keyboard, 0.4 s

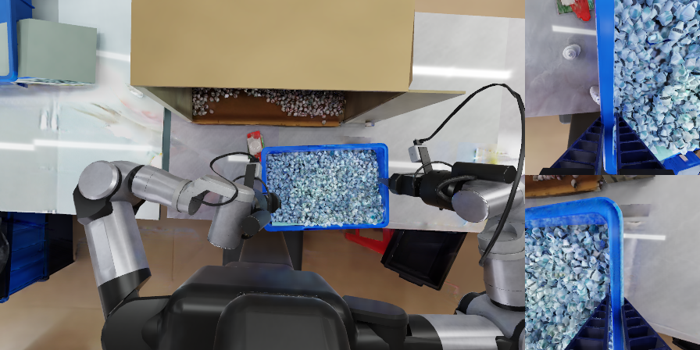R 369 768 -36, -31 94 16, 95 31 4, 16. L 12 769 -100, 27 96 2, 96 -27 4, 15. Camera 936, 0 100 -3, 100 0 0

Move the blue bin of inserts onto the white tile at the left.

R> a17 w1 e1 x16 L> a18 w5 e1 x15
